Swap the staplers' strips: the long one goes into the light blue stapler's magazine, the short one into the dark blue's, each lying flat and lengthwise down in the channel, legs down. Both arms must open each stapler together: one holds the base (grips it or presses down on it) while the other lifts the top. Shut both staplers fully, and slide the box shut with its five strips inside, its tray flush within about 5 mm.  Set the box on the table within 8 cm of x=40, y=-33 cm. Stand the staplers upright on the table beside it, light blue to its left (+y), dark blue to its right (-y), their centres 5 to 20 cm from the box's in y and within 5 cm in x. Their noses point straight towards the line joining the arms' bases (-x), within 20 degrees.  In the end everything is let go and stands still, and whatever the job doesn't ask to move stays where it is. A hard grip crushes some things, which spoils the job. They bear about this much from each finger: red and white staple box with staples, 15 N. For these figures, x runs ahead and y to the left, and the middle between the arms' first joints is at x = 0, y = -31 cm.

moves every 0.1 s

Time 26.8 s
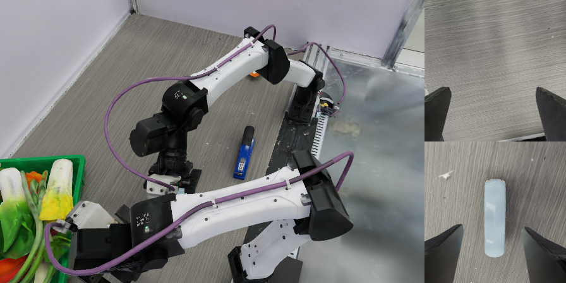C553 R479699354496586450401502512060 L459682311453584529550498587086

R498533503508498499494
R498535502507498500500
R497528501504499502500
R496516499501499504500
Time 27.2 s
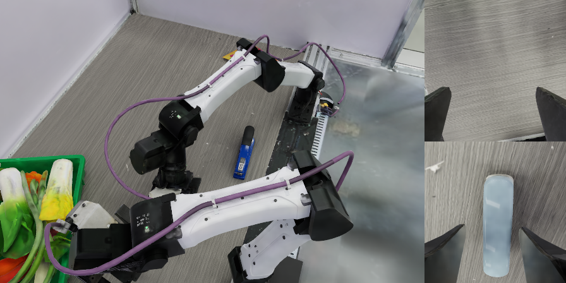C553 R481712356502590457401507511056 L459682311453584529550498587086

R494509496499499506500
R491502494498499507500
R490496493497500508500
R491495493498500507500
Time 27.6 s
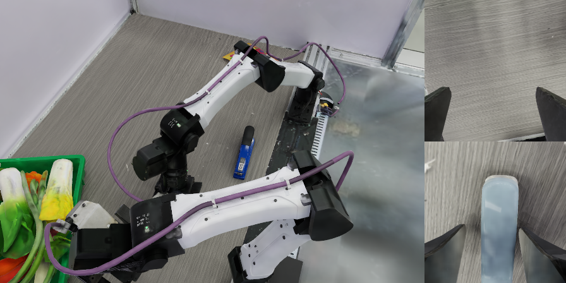C553 R481718357502590457401507510056 L459682311453584529550498587086

R492495494498500507500
R492494494498500507500
R493497495498500506500
R494499495499500505500
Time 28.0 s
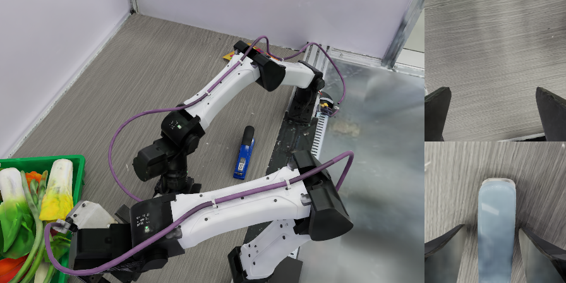C553 R480718356501590456401506510055 L459682311453584529550498587086

R494498496499500505500
R495498496499500504500
R496498497500500504500
R496498498500500504500
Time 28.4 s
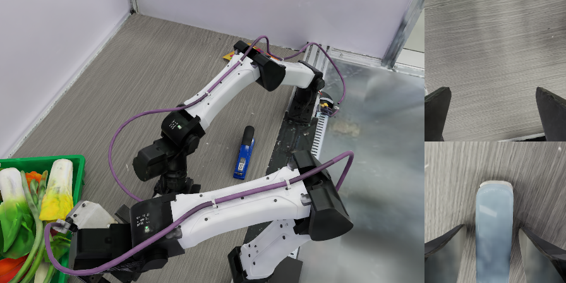C553 R480718356500589455401505510055 L459682311453584529550498587086

R496498498500500504500
R496498498500500504500
R497498498500500503500
R497498499
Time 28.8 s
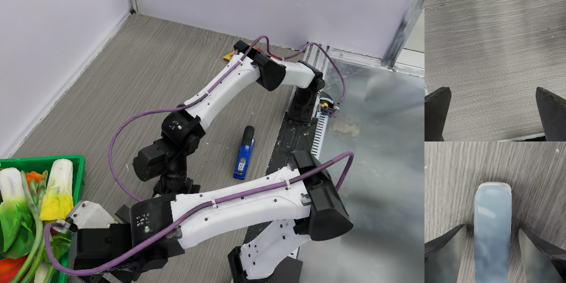C553 R480718355499589455401504510055 L459682311453584529550498587086

R498498499501500503460
R498498499501500502460
R500498500501499502460
R502497500501499500472
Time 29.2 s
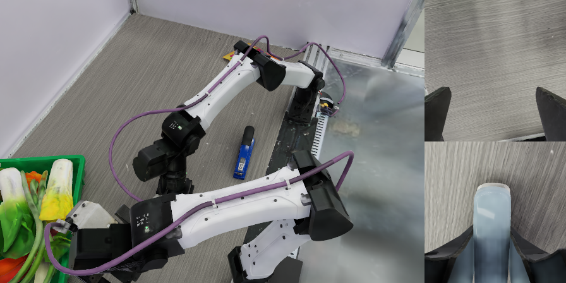C553 R479718355497589455401502511029 L459682311453584529550498587086

R502498500501499500472
R502498500500499500472
R502488500500500500490
R502479501
R498477507500511500490
R494476512500522501490
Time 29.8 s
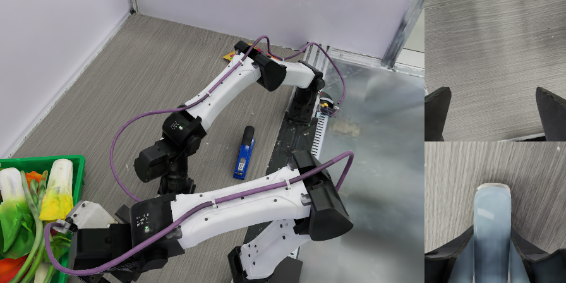C553 R480718356497590457401503512029 L459682311453584529550498587086

R487476517498533502490
R482476522498541503490
R476476521496546504490
R472476519495548506490
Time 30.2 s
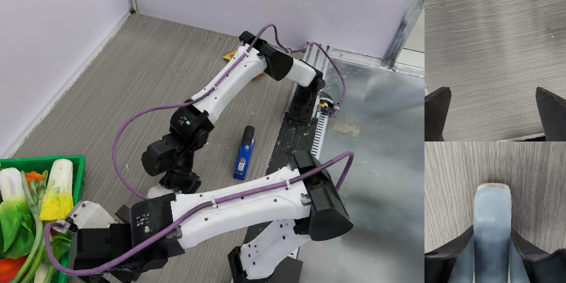C553 R481718363486593465409503541029 L459682311453584529550498587086

R469476520494550507490
R467476522494551507490
R466475524494551507490
R466475525494552508490
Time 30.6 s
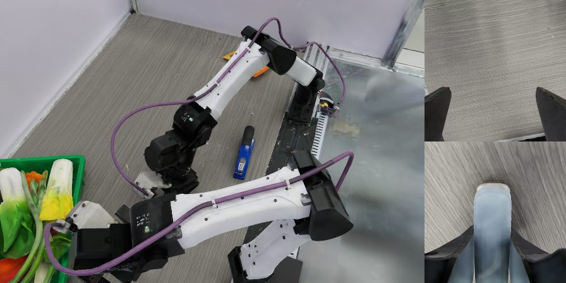C553 R478718369472593475433500574029 L459682311453584529550498587086

R468475526494552508490
R469475527495552509490
R470474528495551508490
R471474530495551508490
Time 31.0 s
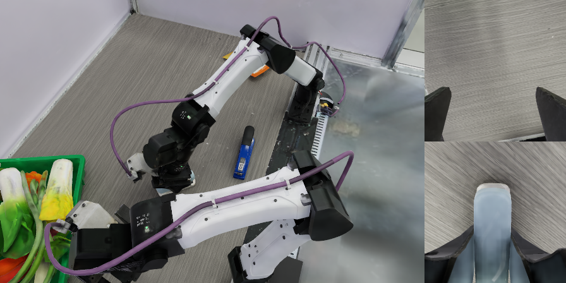C553 R475718375462592491469497595029 L459682311453584529550498587086

R471474530496551508490
R469474530496552509490
R471480529497550508490
R475491530498548506490
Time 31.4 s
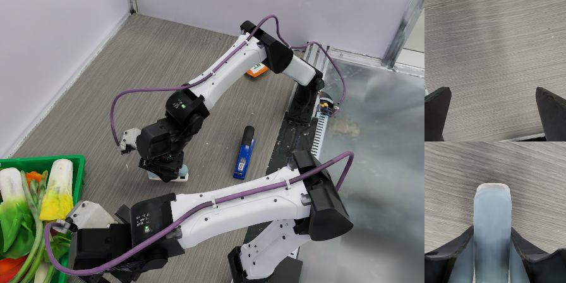C553 R471711380456590503505499600029 L459682311453583529550498587086

R482506528500537503490
R487513523501527502490
R489512518501518503490
R488508512500512504490
